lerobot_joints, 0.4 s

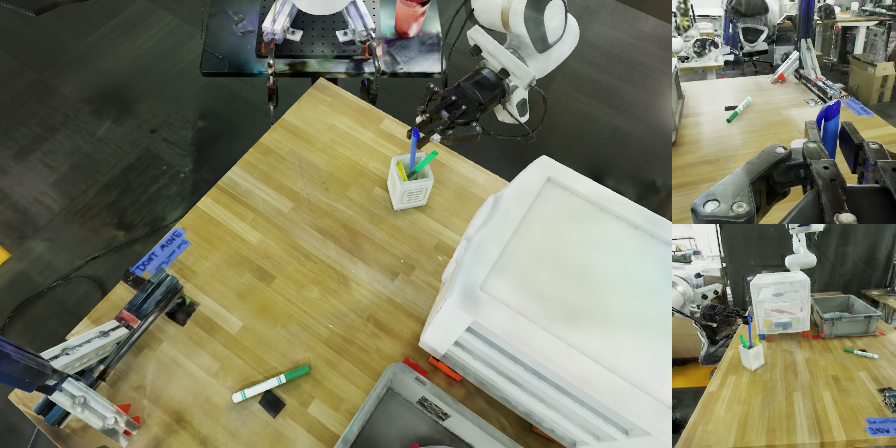R joints 25 36 24 -119 -86 81 -27, 522 182 203, 59 -80 -13, -80 -60 0, 16. Camera 1053 33 906, -46 1 -89, 0 100 1
{"j1.pos": 24.6, "j2.pos": 36.2, "j3.pos": 24.2, "j4.pos": -118.9, "j5.pos": -85.9, "j6.pos": 81.1, "j7.pos": -26.7, "grip.pos": 19}

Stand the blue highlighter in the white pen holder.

{"j1.pos": 26.8, "j2.pos": 43.4, "j3.pos": 22.8, "j4.pos": -113.8, "j5.pos": -86.7, "j6.pos": 79.9, "j7.pos": -24.5, "grip.pos": 0}
